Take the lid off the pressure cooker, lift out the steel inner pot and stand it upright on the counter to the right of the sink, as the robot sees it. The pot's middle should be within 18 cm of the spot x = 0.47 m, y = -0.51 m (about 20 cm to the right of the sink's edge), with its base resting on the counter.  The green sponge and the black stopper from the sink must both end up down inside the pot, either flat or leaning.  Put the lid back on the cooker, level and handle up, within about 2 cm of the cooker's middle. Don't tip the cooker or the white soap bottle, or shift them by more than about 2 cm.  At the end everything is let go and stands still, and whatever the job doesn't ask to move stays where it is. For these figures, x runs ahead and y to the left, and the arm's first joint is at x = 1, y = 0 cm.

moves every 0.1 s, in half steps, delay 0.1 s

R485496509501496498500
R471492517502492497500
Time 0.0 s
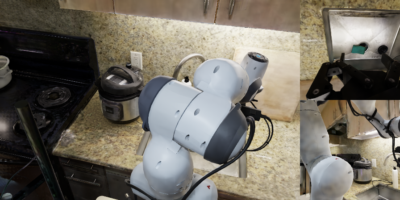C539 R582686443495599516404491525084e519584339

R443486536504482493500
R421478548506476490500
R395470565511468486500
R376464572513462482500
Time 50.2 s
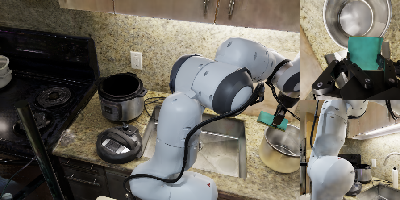C539 R636686441498600509449507414060e537590377

R601598473488504500490
R576606488488502500490
R552608503492502498490
R536606510495500497490
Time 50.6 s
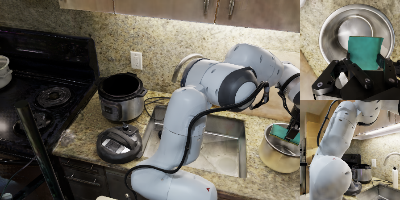C539 R649701434496600506448503415060e545597387

R526604511
R521604508
R518602504
R517602503
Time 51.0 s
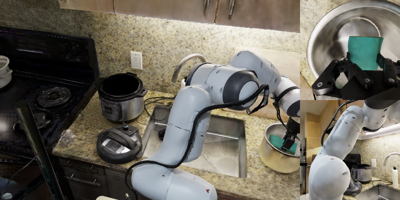C539 R651717436496600505448502414060e550603394

R515588502
R515574502
R514552504
R514534504
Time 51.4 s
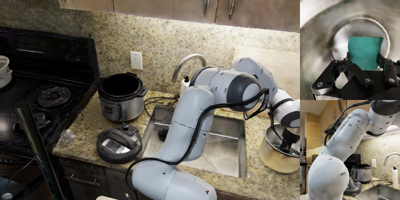C539 R651732435496600504448501414060e554609398

R514516504500502496518
R513504506500502496518
R513498506499502497518
R511498505499500497512
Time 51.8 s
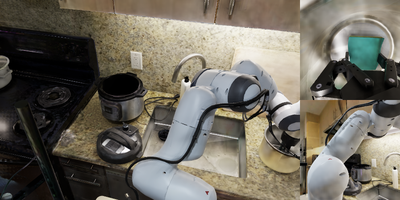C539 R651735435497600504448502415070e555610400

R511498505
R511498505
R511498505
R510498504
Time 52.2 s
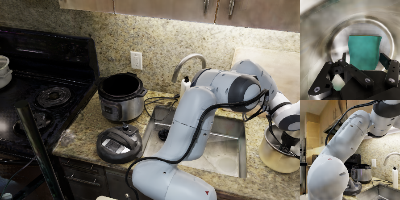C539 R652735436497600504448502415078e555610400

R508500502
R504502500
hold
hold
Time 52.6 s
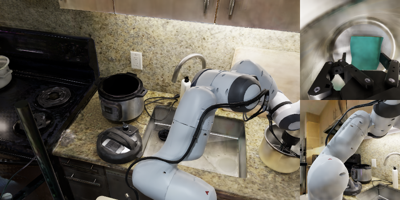C539 R653734436498600504448503414078e555611400

hold
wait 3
R498480499
R498460499
R497424498
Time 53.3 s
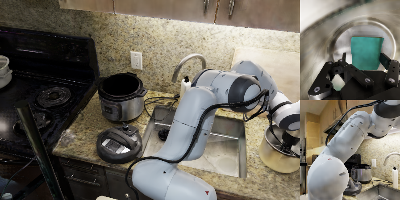C539 R653734436498600504448503414078e555611400

R493390493
R482360491
R475344492
R450348502500502507500
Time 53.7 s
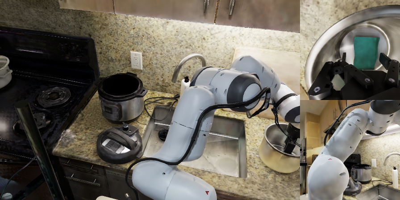C539 R656721437500600504449504414078e553607396

R427360509500502507500
R386390529501502510500
R353418541501504510500
R323460549502504513494
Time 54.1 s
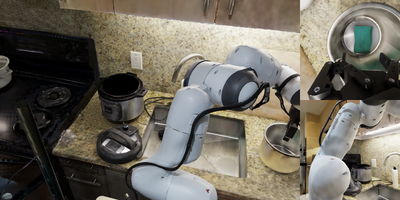C539 R649701442499600506448505415078e546598389

R307490551503504514494
R302522548503502514487
R310542546505502510492
R319562544506504509486
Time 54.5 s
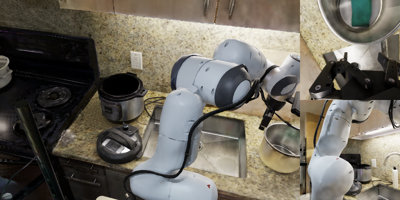C539 R624699453493599508446503416068e537592383

R325574541506504509494
R332584541506504509489
R336588543508506510495
R339592545508506510487
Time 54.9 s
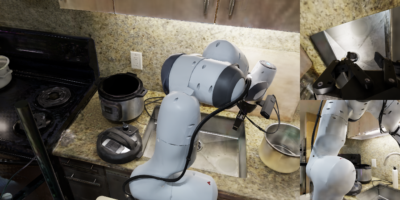C539 R600711463490599509446503416055e532590382

R344594545508506510492
R350596547506506509486
R354600547505506508493
R357602546506506506488
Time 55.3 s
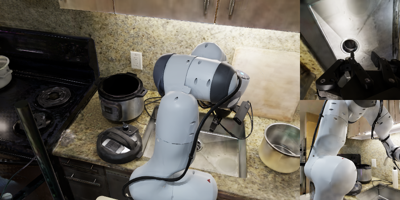C539 R576724472486598514445504417040e528591386

R359604547506506506493
R359602547504506505493
R363600548503506507500
R364598550504504505500
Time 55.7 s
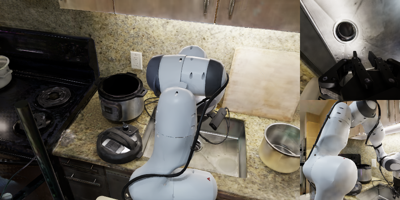C539 R553739481482597517443504418029e524596395

R366596554506504506500
R372592556506504506500
R381588554504502505500
R405576545
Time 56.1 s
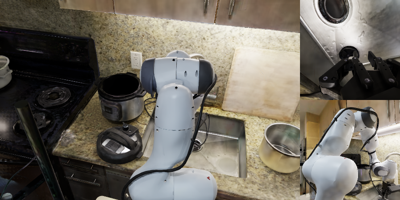C539 R531752489479596520441503420028e519603405

R425564539504500500500
R453546527
R472532518
R492518509
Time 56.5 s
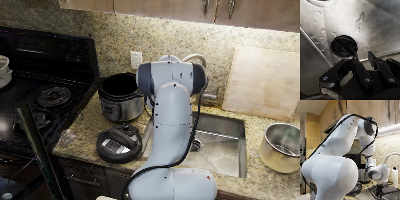C539 R518760494477595521440504420028e517609412

R501510503
R503506499
R502506497
R503506495
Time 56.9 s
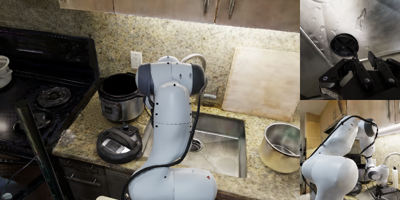C539 R517761496477595522440504420028e516611413

R501506494
R501504494
R503502495
R502500497
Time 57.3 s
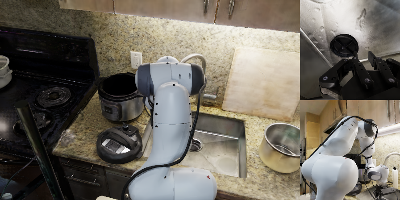C539 R517762496478595522440504420028e516611414

R502500497
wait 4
R504502505497500505500
R509506512495500511500
R505520519495500511500
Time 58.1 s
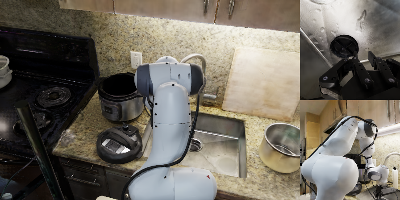C539 R518762495478595522440505420028e516612414

R497532524495498511500
R494538522496498510500
R489540519496498507500
R488538516499498506500
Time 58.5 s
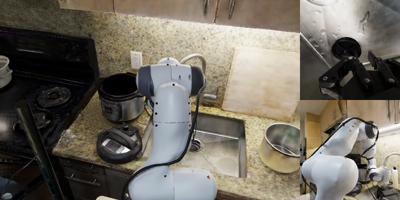C539 R519766497476595520440502420028e516614416

R489534514499498506500
R491526515500498507500
R493522515500500507500
R495512516
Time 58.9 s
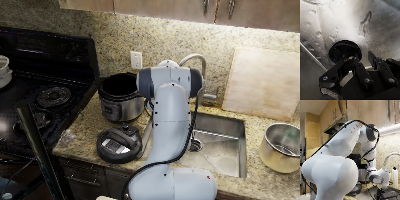C539 R518770497476595519441501419028e517618419

R497510512
R498508511
R496504510
R495502511
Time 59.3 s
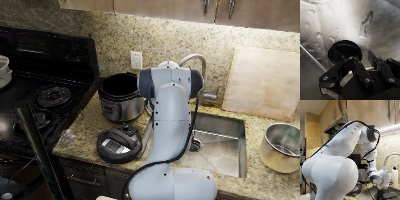C539 R518771497475595519441501419028e517619420

R495502511
R496502510
R497502505
R496500502
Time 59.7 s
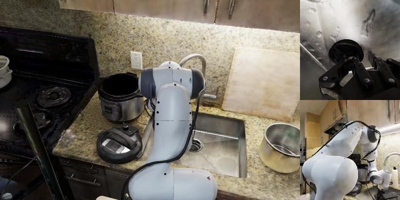C539 R518772499474595520440500420028e518619420

hold
hold
hold
hold
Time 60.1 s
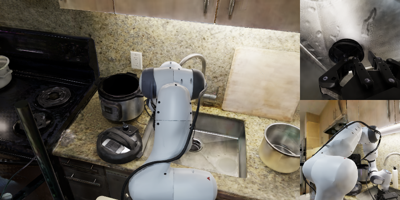C539 R518772499473594520440500420028e519620420

hold
hold
R501500498501500498472
R501500498501500498472
R501500498501500498475
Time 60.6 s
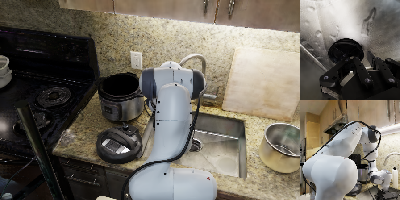C539 R517772499473594520441499420020e519620420

R501500498501500498485
R501500498499500497492
R501500498499500497492
R501500498499500497492
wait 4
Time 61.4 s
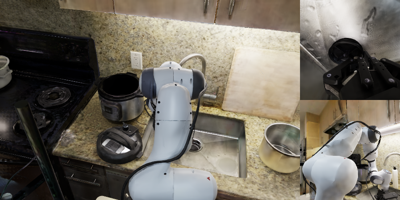C539 R517772499473594519441500419008e519620420

R508482495
R514464492
R528438484
R540414477
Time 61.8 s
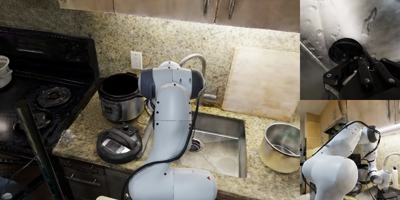C539 R518771499474595520441501419008e518619419

R569402467
R591398455497500505492
R614396440496500507492
R626394432496500510492
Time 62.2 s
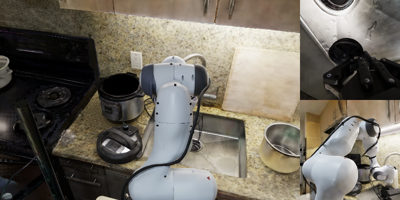C539 R530760497477595521441503419008e520611413

R627388423496498510492
R623382418498496508492
R613378414499494506492
R604374411499494506492
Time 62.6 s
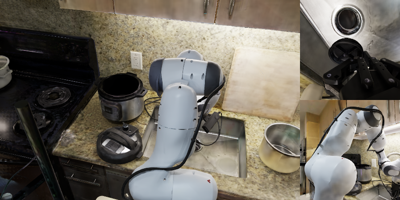C539 R552746489476595520439502420008e527602403

R596372408500494507492
R595370406500494507492
R592368404501494505492
R590366403501494505492
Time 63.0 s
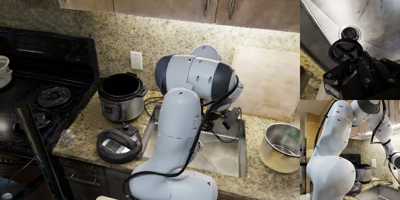C539 R570729477476595519440501420008e530594390

R586366400500494504492
R585364399500494504492
R585366399500494504492
R587366403501494503492
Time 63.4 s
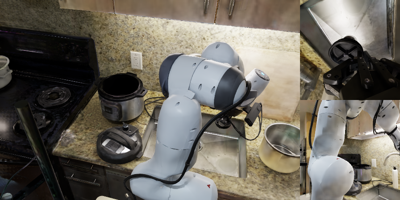C539 R586711463475595519440500420008e531588377

R597372407501494503492
R605378409501494503492
R618392410
R630404413
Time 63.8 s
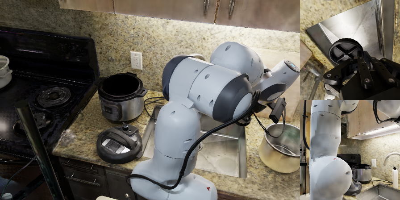C539 R601693450474594520441501420008e532585367

R643434423497494501492
R656460433496494502492
R663510456495494501492
R665548479495494504492
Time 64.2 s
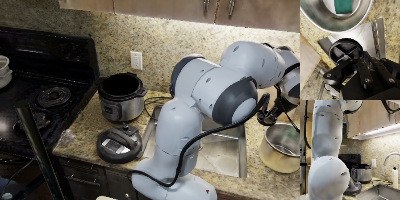C539 R624681435475595521440503420008e538588369

R646586502495494504492
R628608517497494505492
R591614523497494505492
R564610522499494506492
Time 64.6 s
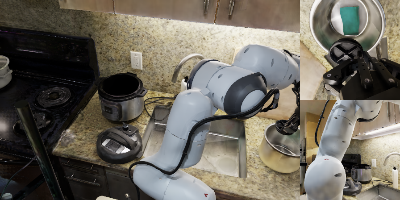C539 R641693434476595519440501420008e549595381

R540604520502496504492
R528600519505498503492
R521596515506498501492
R515596514506498501492
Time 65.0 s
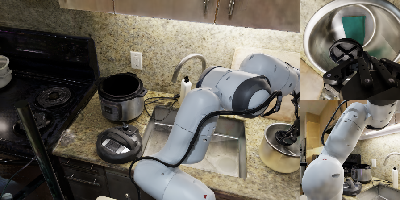C539 R646710435473595516441497419008e557604389

R513584513507498500492
R510574511507498500492
R508554510509498501492
R506536509509500501492
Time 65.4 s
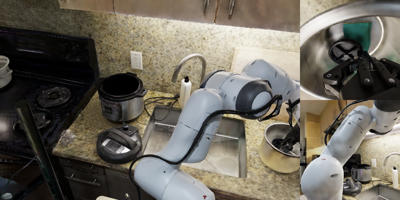C539 R647723435473595516442497419008e561609393

R506518509509500501516
R506506509509500501516
R505500510509500501515
R504500509508500502507
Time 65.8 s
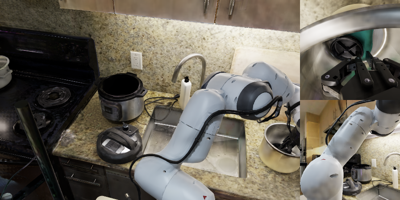C539 R647727435474595516442497419020e562611394

R504500509508500502500
R504500509508500502500
R505500508506500501500
R504498505
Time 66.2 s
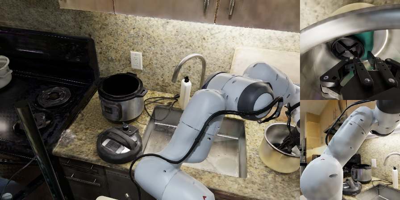C539 R647727436473595518442499419024e562611393

R502498504
hold
hold
hold
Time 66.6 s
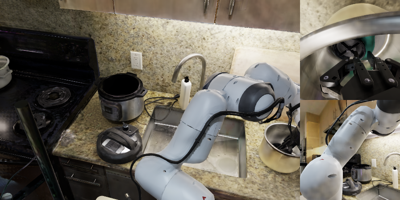C539 R648727437473594519442500419024e563611393

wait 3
R501484498
R501464498
R499430497
R494398494
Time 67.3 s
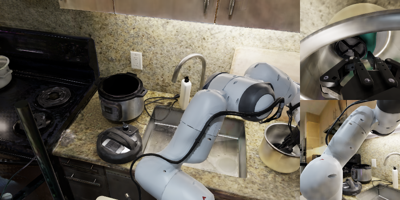C539 R649725438474594520442501418024e562610392

R476370493
R463354491497500501500
R423362500
R390374508498502499500
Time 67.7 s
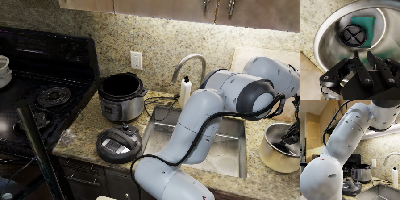C539 R649709439474594522443504418024e558605388

R347402512498502499500
R320424514499502497500
R306446511501504494505
R300460509504504493505
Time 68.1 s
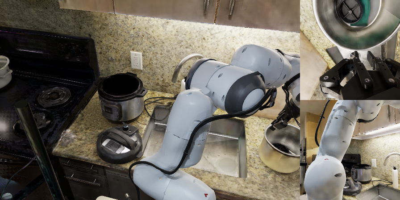C539 R632693445475594523444506417025e546594380

R295472506507504493507
R296480504507502493500
R298486501508502491507
R301492500508504491500
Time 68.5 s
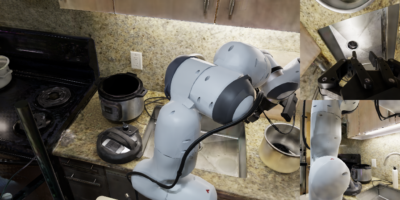C539 R604688451477594527444510418033e531585364

R303496500508504491506
R306500499508504491500
R312504498508504491506
R316508498509504489500
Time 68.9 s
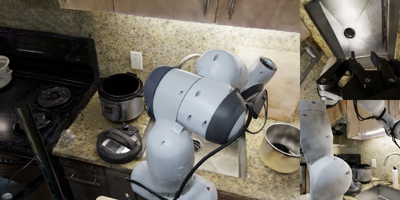C539 R576687456480593531445515418040e521583348

R320510500509504489505
R321512501509504489500
R323514502511504490505
R325514503511504493500
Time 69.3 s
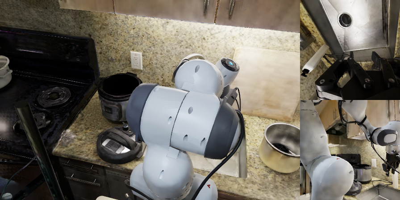C539 R548689459484593534446521418046e515584337

R323516502513504494505
R326516501512504496500
R326520497512504496506
R329522496512506496500
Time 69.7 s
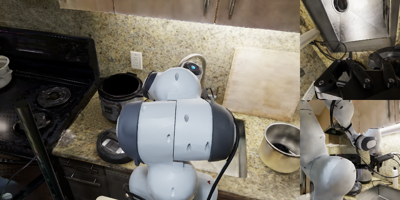C539 R521691462487591539448527419051e511585331

R330524490515506495506
R332528484515504495500
R335536474515504495508
R338542467513504494506
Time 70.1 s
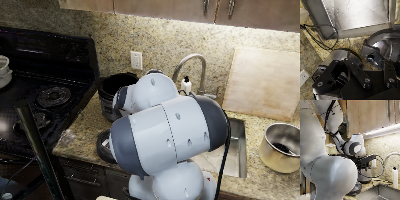C539 R493694462491589545449535421059e508586330

R356550452512504496506
R376552443512504496500
R417548440512504496500
R448542440512504496500
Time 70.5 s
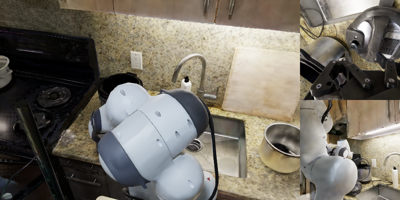C539 R469702454493586550450540423066e502587330

R478528456509504496500
R494516471507504497500
R507502488507504497500
R509494496505504499500e488512474
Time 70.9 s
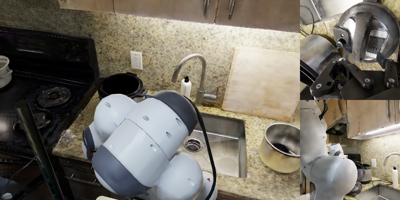C539 R463707447494585552451542424066e498588328

R512492500505504499500
R509492501505504499500
R508490502507502497500
R508490502507500497500
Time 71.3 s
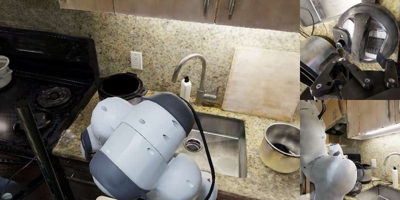C539 R463708446495585552449543425066e497589327

R508492502
R507494500
R505498499
hold
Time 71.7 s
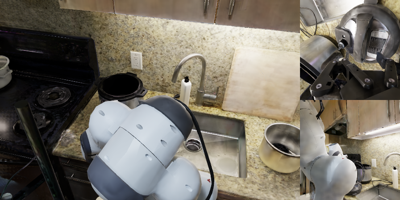C539 R464706447496584554449545426066e496590325

hold
hold
hold
R496502500
R496502500
R496502500
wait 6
R498512511
R500522523497496501500
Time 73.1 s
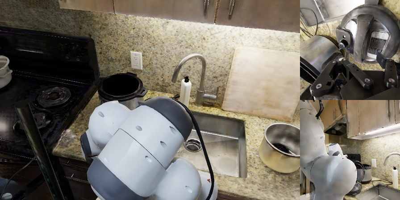C539 R464706447496583555450546427066e496590325

R501536536
R502544546497494501500
R498548546497494501489
R493548542496494502489
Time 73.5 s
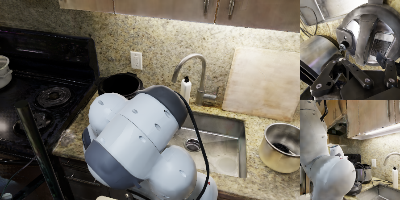C539 R465710450495583556451546426065e494588334

R489538533496496502489
R489528526
R491514518
R493506512
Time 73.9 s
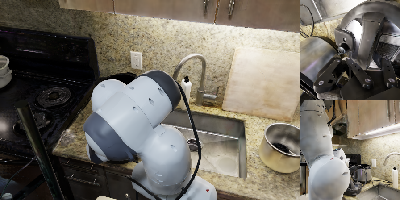C539 R465716454494584554451545425052e492587346

R495500509
R498500508
R500498507
R500498507
